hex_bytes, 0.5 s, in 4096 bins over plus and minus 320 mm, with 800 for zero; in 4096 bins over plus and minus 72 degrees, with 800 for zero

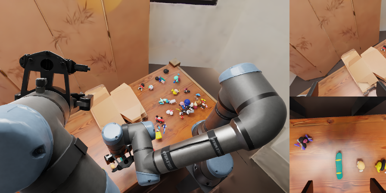R -117 890 239, 0 100 0, -84 0 -54, 87. L -213 368 258, -27 68 68, 96 28 11, 87. Camera 1033, 0 83 56, 100 0 0

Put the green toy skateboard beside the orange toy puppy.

7FE7FE7FC80080080000F800800800800800800005
